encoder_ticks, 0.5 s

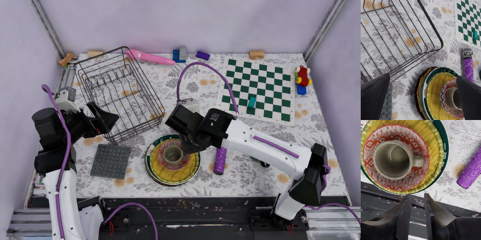R joints 61 97 94 -66 16 43, 194 6 192, 42 17 -89, 28 -96 -6, 19. L joints 19 46 47 -28 41 -17, 268 274 252, 85 -39 -34, -17 -83 54, 85. Camera -161 46 979, 50 -1 -87, -1 -100 1
2745,3154,3122,1296,2232,2538,19,2265,2576,2584,1733,2513,1857,85

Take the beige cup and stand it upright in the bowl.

2640,3033,3013,1349,2152,2478,19,2265,2576,2584,1733,2513,1857,86
